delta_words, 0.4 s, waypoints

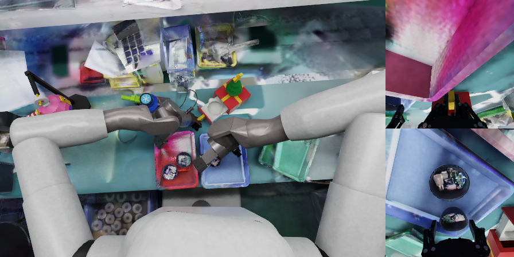R 123 811 158, 22 97 13, -56 1 83, 69. L -10 816 259, 33 91 25, -61 0 79, 12. Camera 855, -3 96 27, 100 4 0

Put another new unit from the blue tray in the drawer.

R down 5 tipaway 0 close 40 L left 7 down 6 near 5 tipnear 1 tipleft 1 close 12
